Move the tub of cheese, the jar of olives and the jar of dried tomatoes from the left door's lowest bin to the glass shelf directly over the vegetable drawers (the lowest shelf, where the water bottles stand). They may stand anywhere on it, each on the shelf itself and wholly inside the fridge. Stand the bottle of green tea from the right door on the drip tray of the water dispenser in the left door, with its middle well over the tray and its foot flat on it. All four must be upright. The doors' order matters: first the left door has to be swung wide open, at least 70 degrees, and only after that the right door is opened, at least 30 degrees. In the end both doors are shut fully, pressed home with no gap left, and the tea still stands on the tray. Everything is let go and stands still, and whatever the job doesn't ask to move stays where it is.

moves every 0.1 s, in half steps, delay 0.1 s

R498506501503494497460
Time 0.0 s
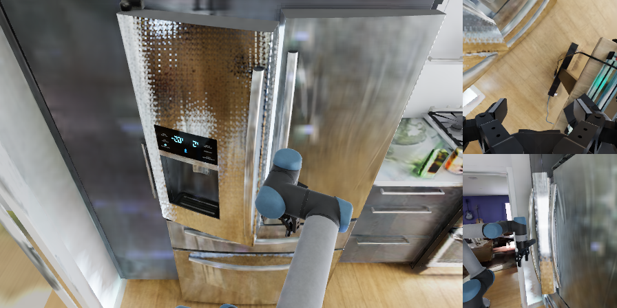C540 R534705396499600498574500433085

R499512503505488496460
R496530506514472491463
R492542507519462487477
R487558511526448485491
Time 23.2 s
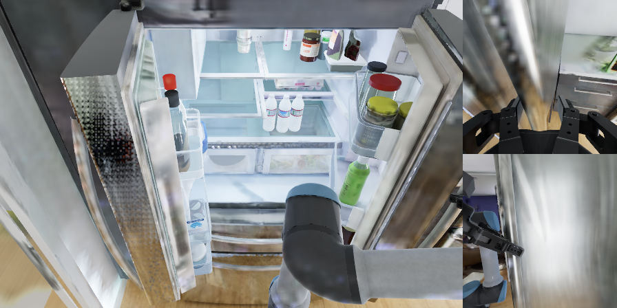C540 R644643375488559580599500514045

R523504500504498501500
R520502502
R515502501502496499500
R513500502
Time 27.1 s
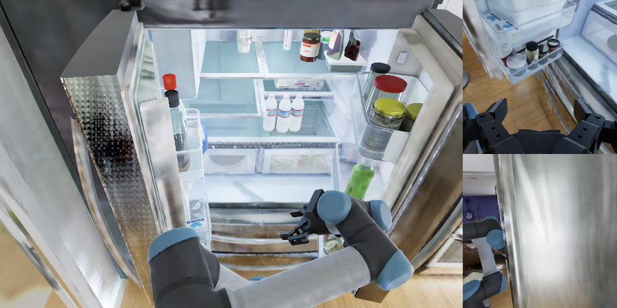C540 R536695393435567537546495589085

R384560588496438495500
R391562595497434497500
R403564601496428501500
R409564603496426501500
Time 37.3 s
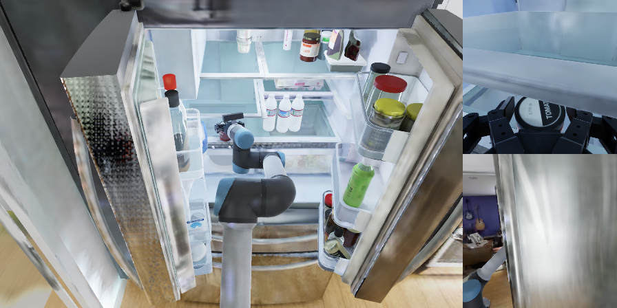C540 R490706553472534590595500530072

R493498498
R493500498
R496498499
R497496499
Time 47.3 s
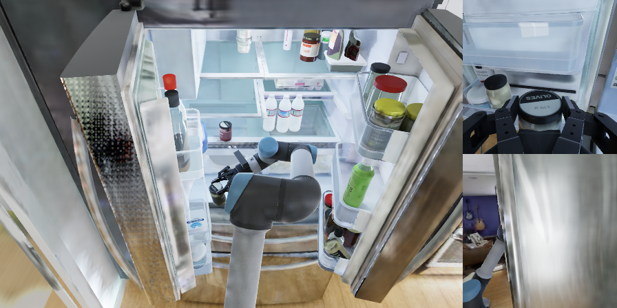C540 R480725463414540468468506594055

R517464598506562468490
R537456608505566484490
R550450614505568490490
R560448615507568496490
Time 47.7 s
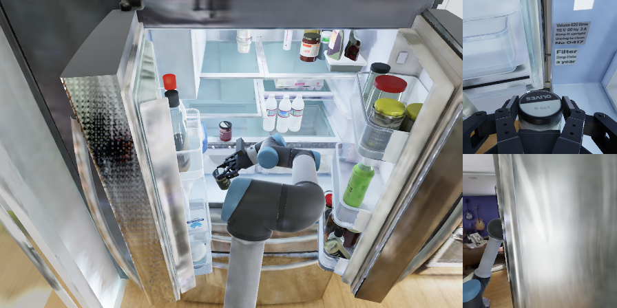C540 R485720483417556504509505599055

R559450611507566496490
R560448608509566501490
R561448610508566506490
R563448610513568513490
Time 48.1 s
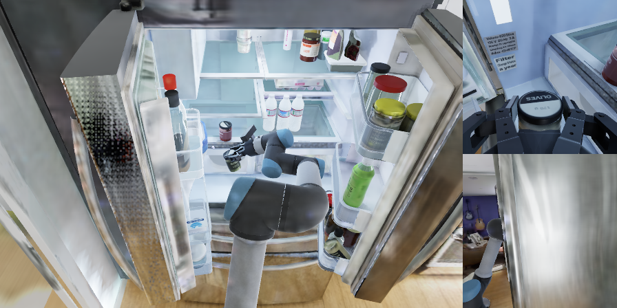C540 R496710504428556541550500587055

R563450610516568516490
R561454604524566519490
R556458601525564519490
R541476594527564516490
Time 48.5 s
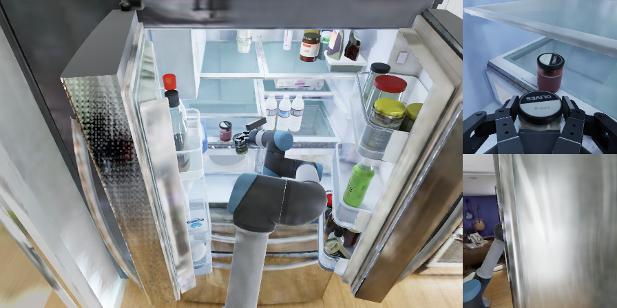C540 R508702524449543574582498558055

R527490590526564514490
R513506574523554511490
R507510563520546508490
R498514556512530504490
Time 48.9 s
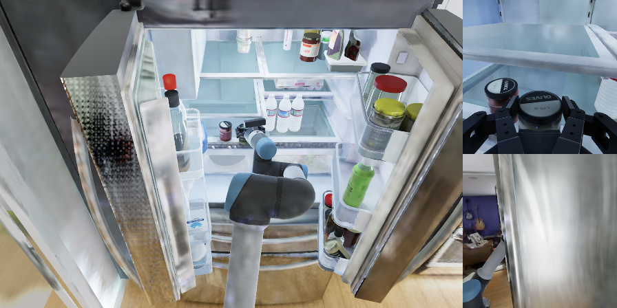C540 R514701540479527594597499522055

R494514557510522503490
R490512552505508502490
R488510546
R490508531
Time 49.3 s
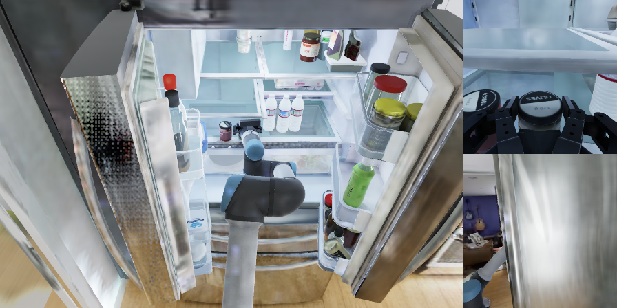C540 R514704550491521597600500509055

R490508520
R493506511
R492504509
R493500504500500500518
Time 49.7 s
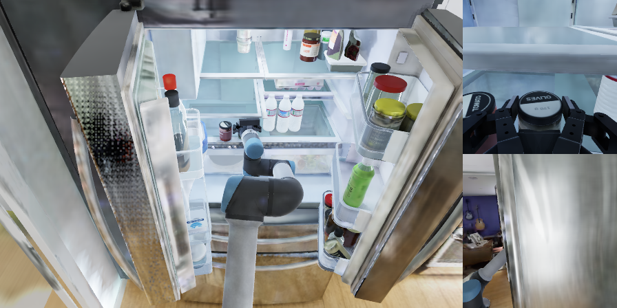C540 R514705554491521597600500510055

R492500503500500500518
R492498501500500500518
R493498498500498500512
R493498498
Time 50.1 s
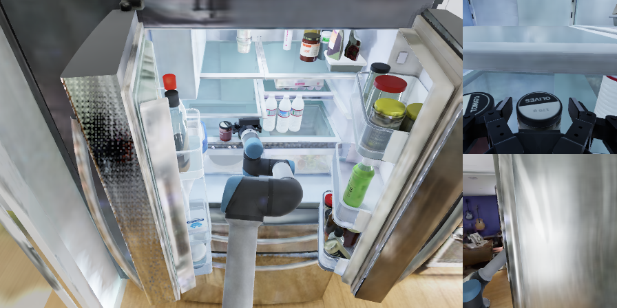C540 R514706555491522597600500509073

R493498498
R496496499
R497496499
hold
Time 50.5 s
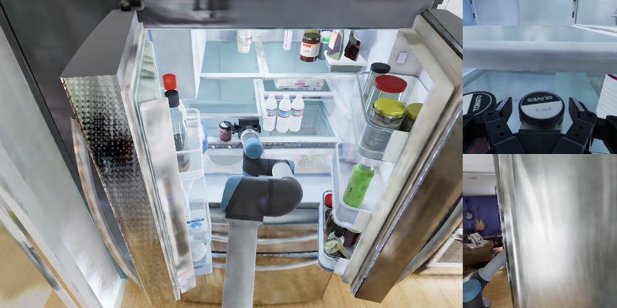C540 R513706554490522597599500510073

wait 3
R501496485
R503494472
R506490439
R509486416
R503492393500494500512
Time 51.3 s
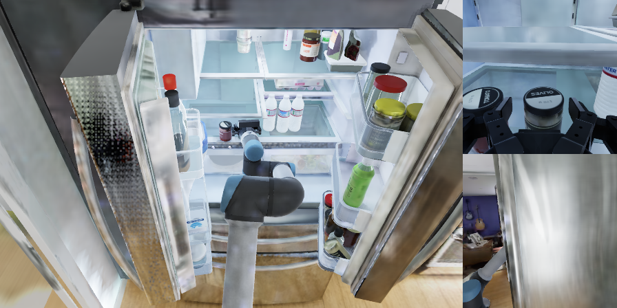C540 R513704545490522597599500510073

R497500387500490500512
R484514368500480500511
R476520356497476499500
R467528348495468498500
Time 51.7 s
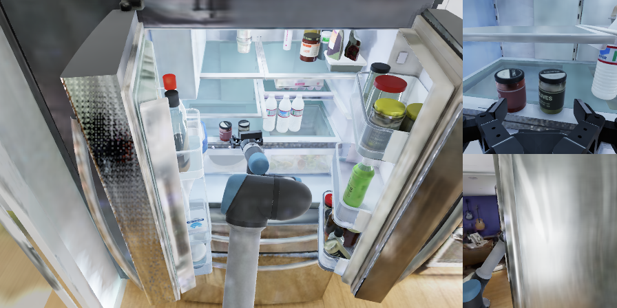C540 R511705525481522596598500519085

R468530350495466498500
R464536352490460497500
R462538352487458494500
R458544354484452491500
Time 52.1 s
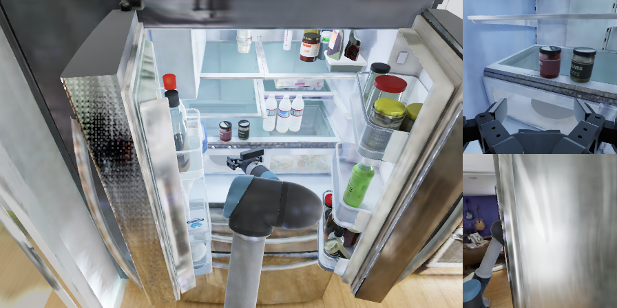C540 R504712497460527587591501541085

R457548356485448488500
R457548356488448489500
R456544354490450491500
R458540352497456497500
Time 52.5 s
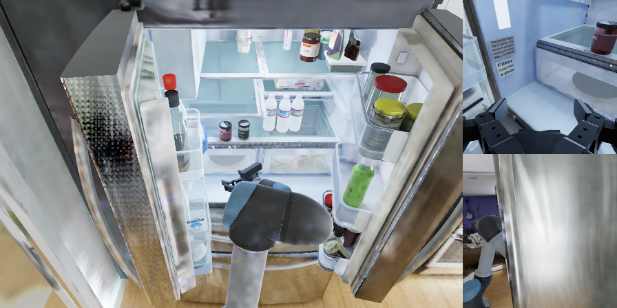C540 R495720470436538567573500569085

R459536351500458500500
R460536353503462503500
R460536353505464502500
R459544356506470504500
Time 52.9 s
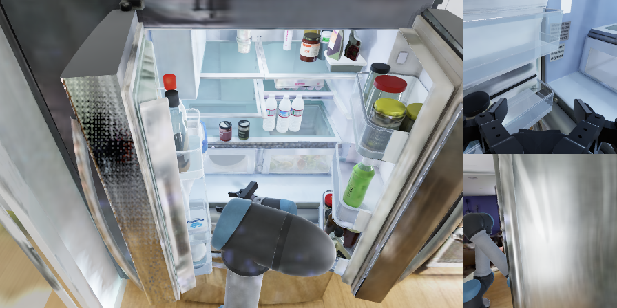C540 R487727442421538547552501586085

R458550358504474505500
R459556368502480506500
R460558378504482505500
R468550401504488505500
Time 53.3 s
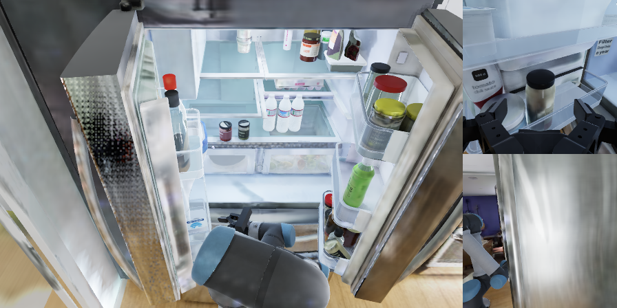C540 R478737416413535534537500593085

R474542418504490505500
R484528448501494504500
R490520465
R497508486
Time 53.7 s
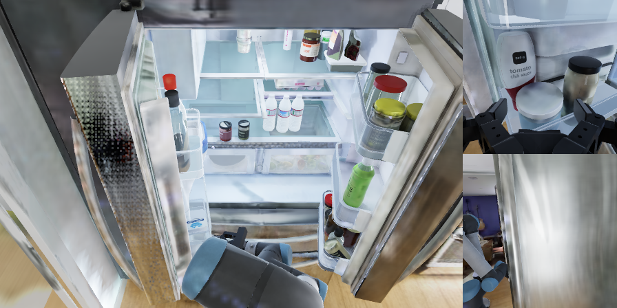C540 R474744402410532529531500595085

R500504494
hold
hold
hold
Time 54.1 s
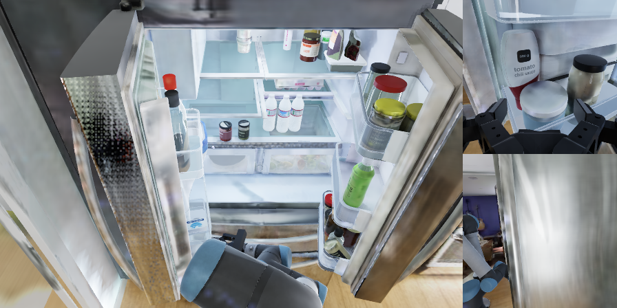C540 R473744401410532529531499595085

R499508503497502499500
R494512506497504497500
R488516508499508496500
R482516510499508496500
R479514507497506497500
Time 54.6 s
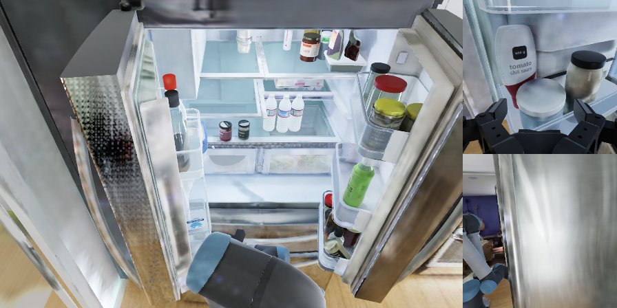C540 R472746402412534532534499594085

R477512508
R477510506
R477512506
R477510506
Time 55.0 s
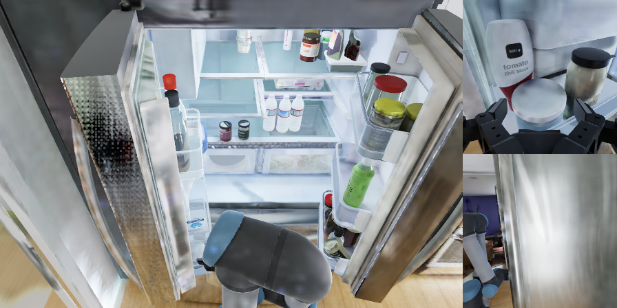C540 R468748404413535533536500593085

R477510506
R479508505
R479508505
R483508506
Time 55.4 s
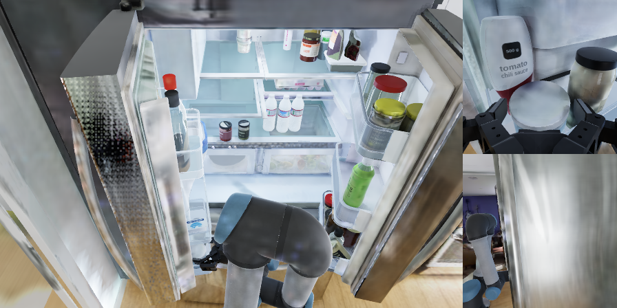C540 R465750405413535533536500593085

R487506505
R492504503
R496502501
hold
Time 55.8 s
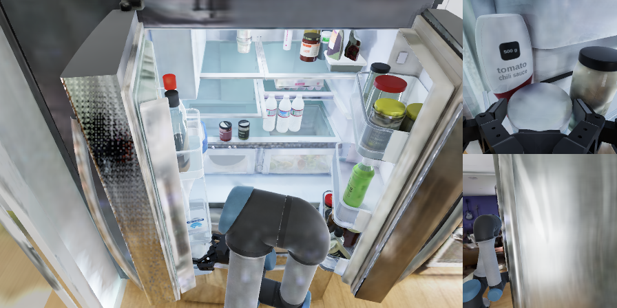C540 R463751406412535533536500593085

hold
hold
hold
R500500500500500500460
R500500500500500500460
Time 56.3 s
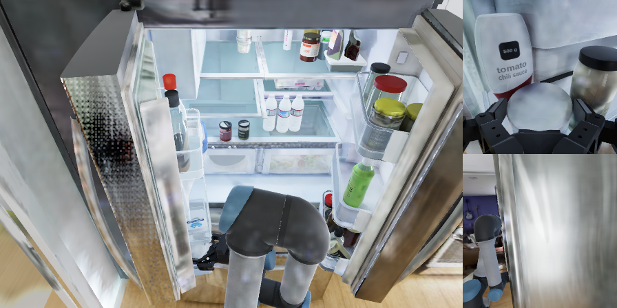C540 R462751406412535533536500593084

R500500500500500500460
R500502500500500500460
R500502500500500500460
R500502500500500500460
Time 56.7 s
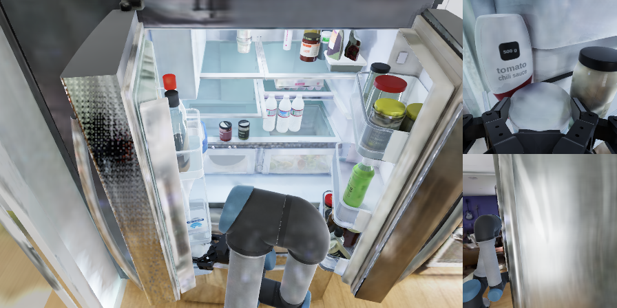C540 R462751406412535533536500593075

hold
hold
R506490498503500501490
R509478497
R515458495506500504490
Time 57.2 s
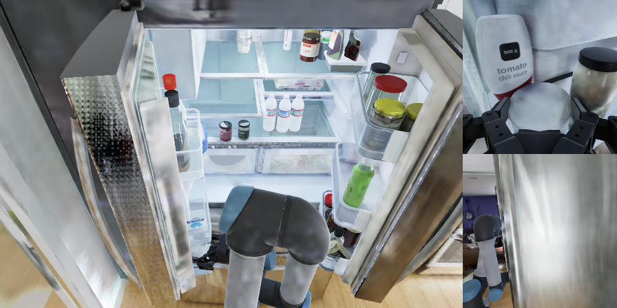C540 R463750406412534533535500594075

R519446494508500506490
R517438494511500507490
R513436494511500507490
R508442493508500506490
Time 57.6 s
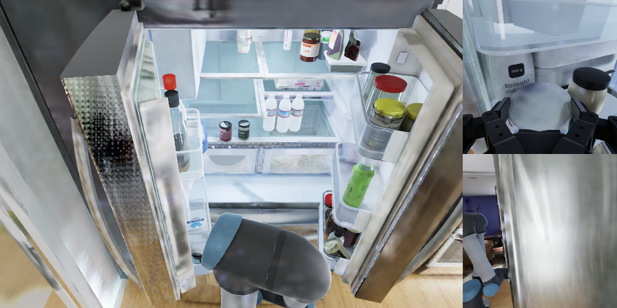C540 R466741404411530534535497594075

R508444493510502505490
R516462499508502504490
R526474502505502502490
R541488507
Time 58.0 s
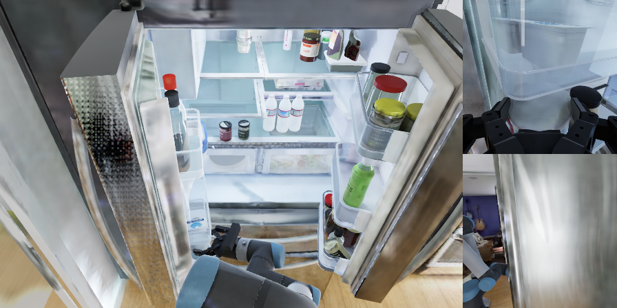C540 R468732403410526536536494593075

R549492508
R566496513
R577496514
R582496516
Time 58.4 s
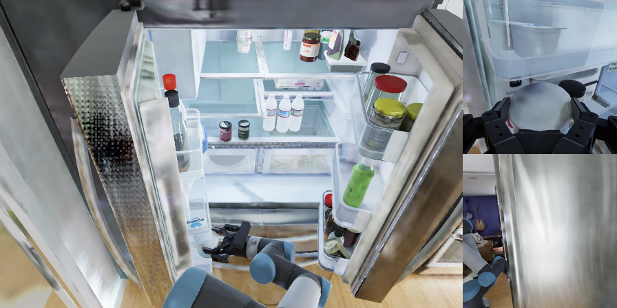C540 R477732404410525536536495593075

R581498514
R561500513
R543500508
R518498504
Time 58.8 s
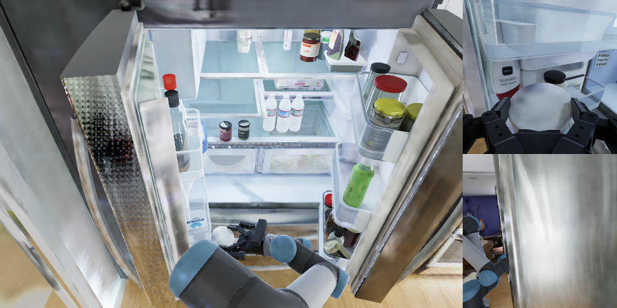C540 R490731407410525536536494593075

R510498503
hold
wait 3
R500494513499500496490
R501490523497498492490
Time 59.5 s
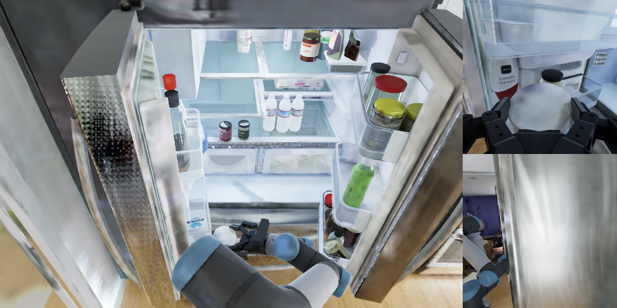C540 R491731407410525536536494593075

R501480552494496483490
R500472574490496478490
R498460604487496468490
R499454619485496463490
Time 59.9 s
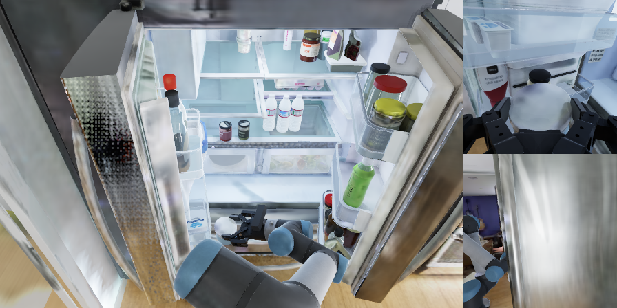C540 R492727418413537533533494594075

R502452637484504459490
R506454642483512462490
R514460645484532472490
R518466646488544477490
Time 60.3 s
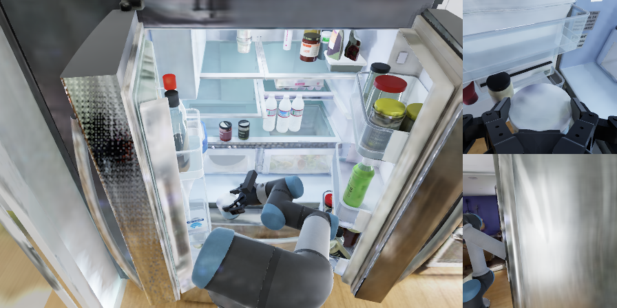C540 R493718443427560532536495593075

R527472647490558484490
R530474648489564487490
R542474646495566498490
R546472645504562505490
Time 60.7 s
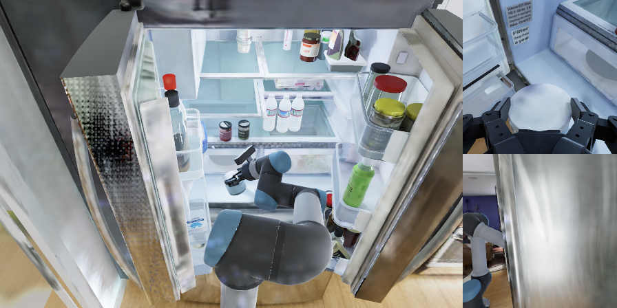C540 R499713470449570550567495574075

R559470641518556517490
R564470639527554523490
R573470633534552524490
R576470635538550523490
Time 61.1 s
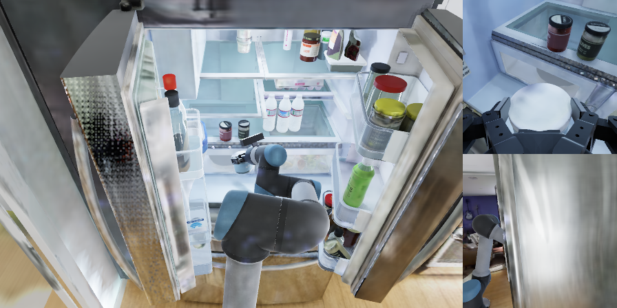C540 R510707496465558574590497544075

R580476633536546517490
R581482633532542514490
R583496626520532508490
R586506621510526503490
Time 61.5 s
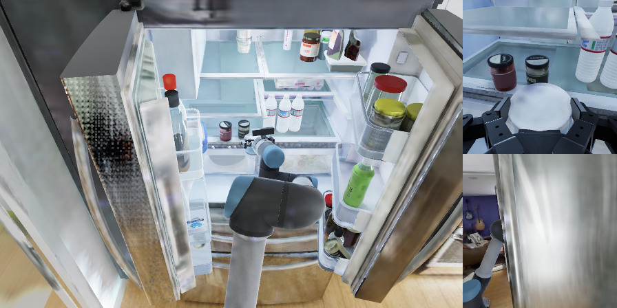C540 R525702521485537592599500517075

R578514604502518499490
R569516590499516498490
R546518573498510501490
R528518564498506501490
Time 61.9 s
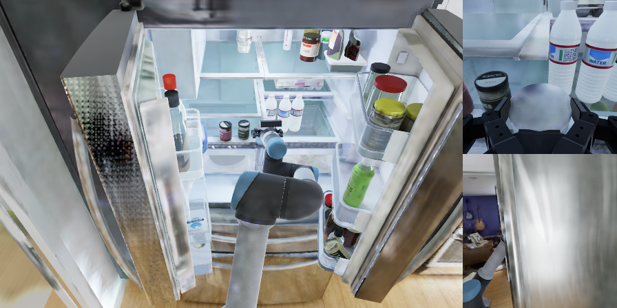C540 R538704540496534594600500505075

R510518554
R502516550
R497514535
R498514524
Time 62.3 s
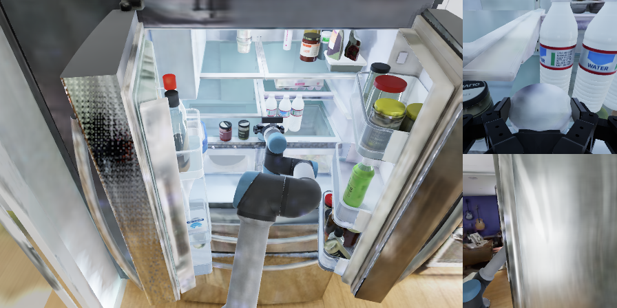C540 R541706550497535594600500503075

R498512511
R498510511
R496506506500500500514
R495506504500500500510
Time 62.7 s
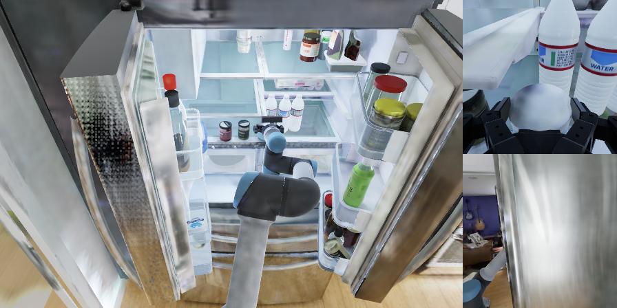C540 R541708552497535594600500503075

R496504501500500500510
R496504501498500501505
R496504501
R497504499
